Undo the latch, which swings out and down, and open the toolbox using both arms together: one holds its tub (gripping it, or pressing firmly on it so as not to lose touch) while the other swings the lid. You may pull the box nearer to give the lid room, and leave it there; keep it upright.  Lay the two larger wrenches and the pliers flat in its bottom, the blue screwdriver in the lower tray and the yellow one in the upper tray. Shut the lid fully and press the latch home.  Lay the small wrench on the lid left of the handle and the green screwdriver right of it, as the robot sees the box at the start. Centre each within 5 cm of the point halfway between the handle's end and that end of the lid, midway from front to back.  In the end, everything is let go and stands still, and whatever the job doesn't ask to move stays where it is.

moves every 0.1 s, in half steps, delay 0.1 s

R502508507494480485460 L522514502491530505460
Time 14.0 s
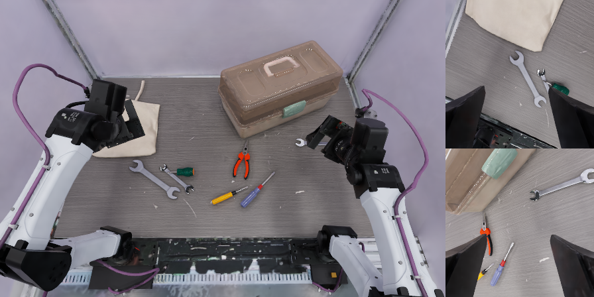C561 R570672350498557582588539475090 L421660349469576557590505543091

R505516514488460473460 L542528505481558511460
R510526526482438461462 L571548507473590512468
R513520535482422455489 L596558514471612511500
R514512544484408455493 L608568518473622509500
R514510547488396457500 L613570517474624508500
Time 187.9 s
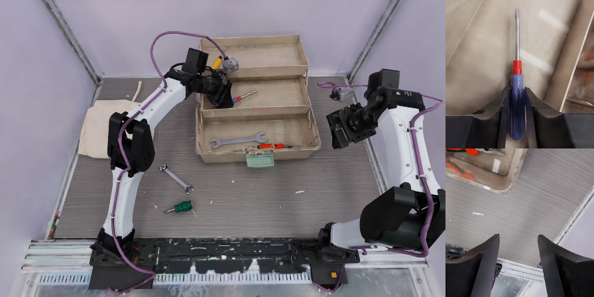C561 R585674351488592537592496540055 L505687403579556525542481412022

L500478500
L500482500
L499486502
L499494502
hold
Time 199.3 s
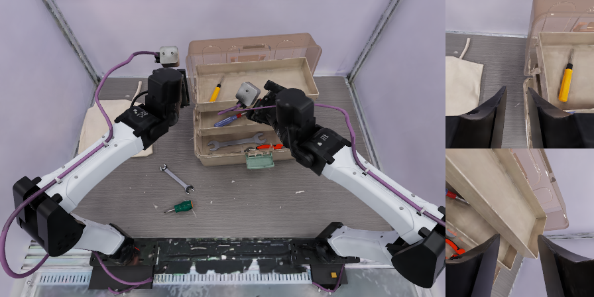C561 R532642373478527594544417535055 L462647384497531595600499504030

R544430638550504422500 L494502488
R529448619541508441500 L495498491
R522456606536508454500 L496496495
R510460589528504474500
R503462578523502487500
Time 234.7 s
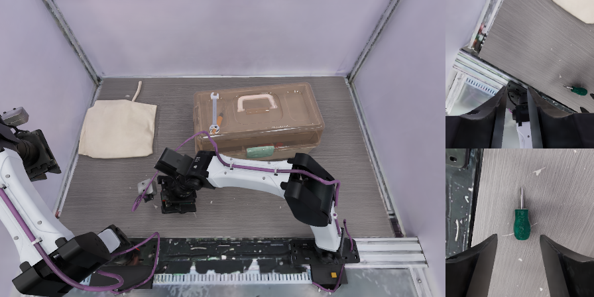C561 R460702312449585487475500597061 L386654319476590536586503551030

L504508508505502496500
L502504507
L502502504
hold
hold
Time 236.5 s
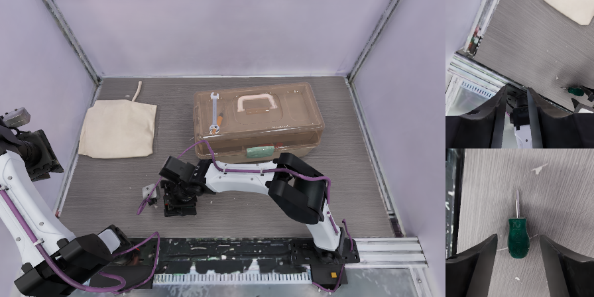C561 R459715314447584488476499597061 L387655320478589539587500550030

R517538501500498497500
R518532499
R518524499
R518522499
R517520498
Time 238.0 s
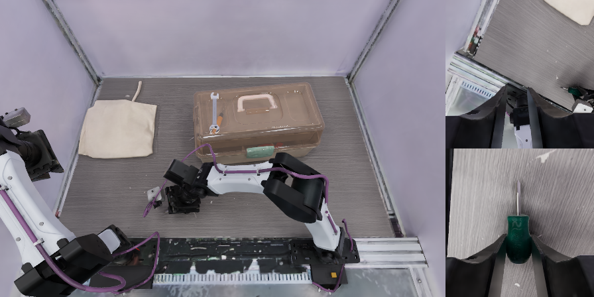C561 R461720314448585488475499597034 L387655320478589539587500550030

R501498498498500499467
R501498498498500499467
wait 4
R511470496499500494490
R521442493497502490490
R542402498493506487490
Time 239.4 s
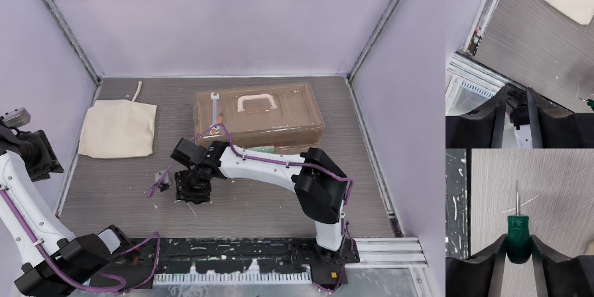C561 R475700318453587485485508598034 L387655320478589539587500550030

R633364538480540510490
R631372536483540515490
R633376538490542523490
R633382538493542525490
R633394540499544524490
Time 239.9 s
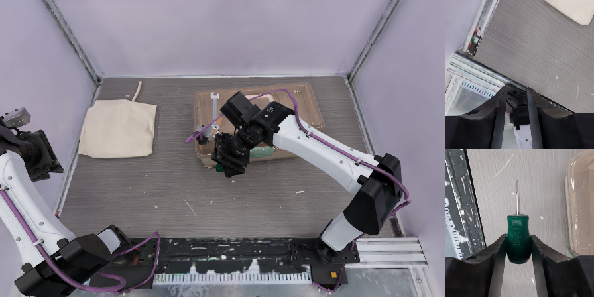C561 R500675331443582495513516598034 L387655320478589539587500550030

R632406545501544521490
R629416562506546512490
R625416577509546507490
R620418596512546497490
R619428608511546489490
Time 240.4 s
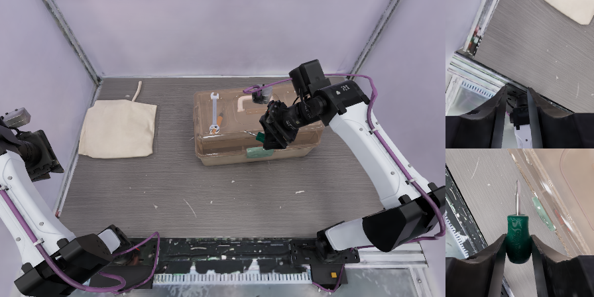C561 R528658345438576519546515588034 L387655320478589539587500550030

R609456610505542481490
R605482609500540474490
R595498596498534473490
R588500589500530474490
R579506577500526477490
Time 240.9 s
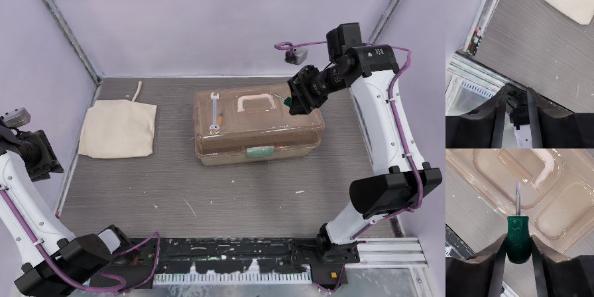C561 R547650367452580536568509573034 L387655320478589539587500550030

R574510571502524478490
R563518562502520481490
R556522559504518482490
R539524548507512488490
R522524543512508491490
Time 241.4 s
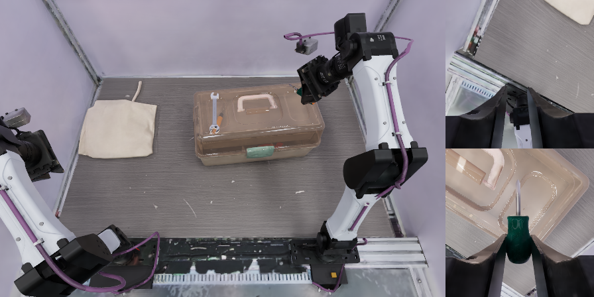C561 R558655378464585539577504564034 L387655320478589539587500550030

R513526535515504494490
R508534529512504494490
R508524519514504495490
R508506516516504495490
R507498513518502496490
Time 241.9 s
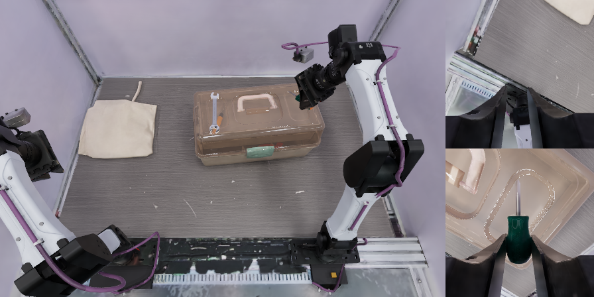C561 R559665380465587536578505562034 L387655320478589539587500550030

R508496516518502496490
R508502516516502495490
R508506516514502495490
R509500512514504495490
R508492506511504496490
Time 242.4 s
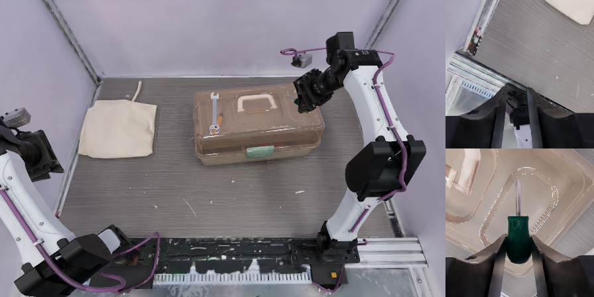C561 R559669380465586538578504562034 L387655320478589539587500550030

R508492506509502495490
R508492506506502495490
R508492506506502495490
R508492506506504495490
R508490506508504496490
R508492506508502496490
R506492505506502495490
R506492505505502496490
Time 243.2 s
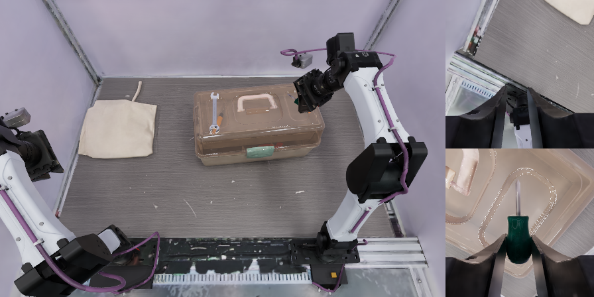C561 R559669381466585539578502562034 L387655320478589539587500550030

R505492504
R500492503
R499492502
R498496499
hold
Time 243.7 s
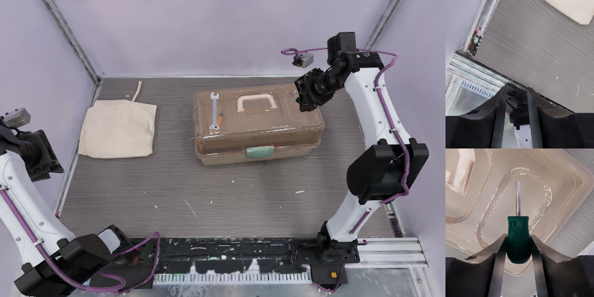C561 R560668381468585542579500562034 L387655320478589539587500550030

hold
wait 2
R498502499500500500518
R498502499500500500518
R497502500500500500517
R497500500
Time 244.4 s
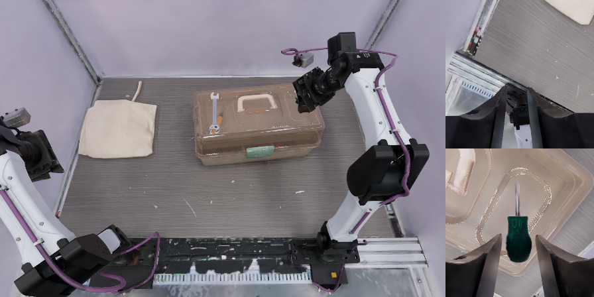C561 R560668381468585542579499562050 L387655320478589539587500550030

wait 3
R502500501
hold
R501488493497500500500
R499474484492500501500
R499460484493500499500
R500448490
R499460494494500501500
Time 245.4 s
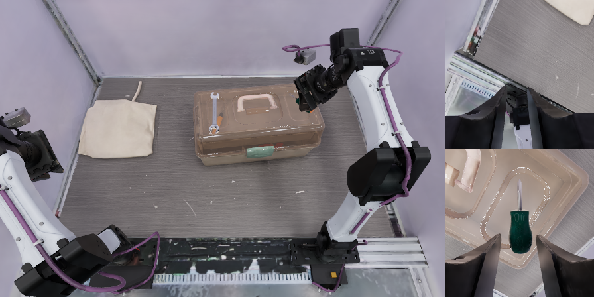C561 R560662380468584543579498562051 L387655320478589539587500550030

R502478494490500500500
R502488491487500500500
R501488493487500500500
R501490486492500501500
R502492478494500501500
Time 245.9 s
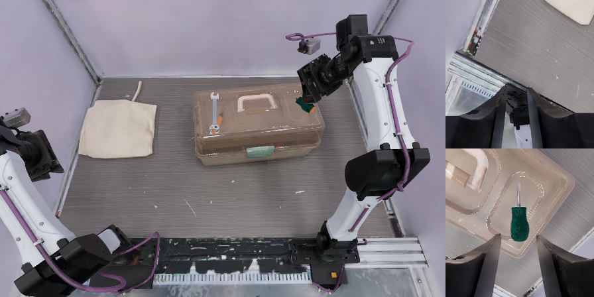C561 R560655380468584544579498561051 L387655320478589539587500550030

R503498464
R502494451
R505488435
R505484428
R507484422
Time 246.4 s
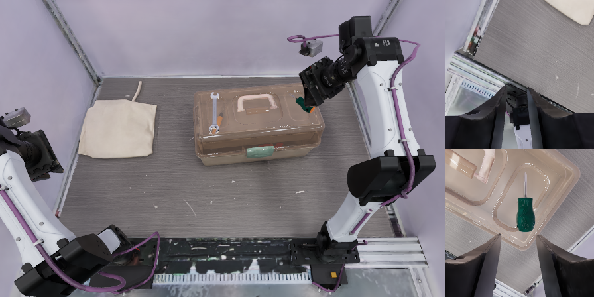C561 R561653374468584544579498561051 L387655320478589539587500550030

R510488419492500501500
R507496442492500501500
R506504466492498501500
R501512486492498501500
R501518493492498501500
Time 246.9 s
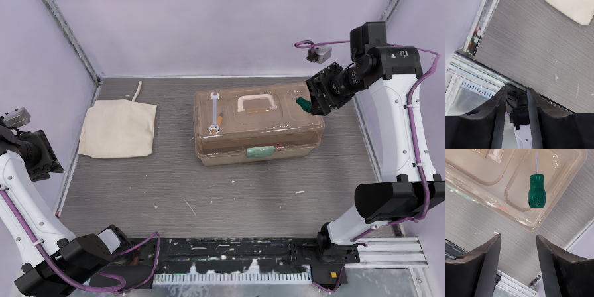C561 R562648365468583545579497561051 L387655320478589539587500550030

R501518493492498501500
R501516493492498501500
R502512494494498501500
R501512496494498501500
R501510496494498501500
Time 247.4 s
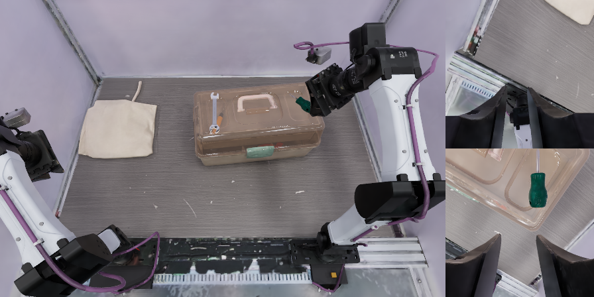C561 R562649364469584544580498561051 L387655320478589539587500550030

R501508496494498501500
R500506497
R498506499
R499504502
R498504503
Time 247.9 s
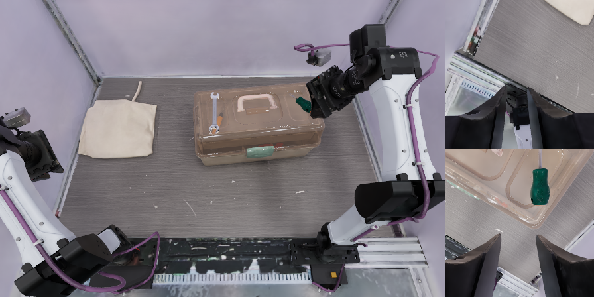C561 R562650363468585542579499561051 L387655320478589539587500550030

R499504504
R499502504
hold
hold
R499496502
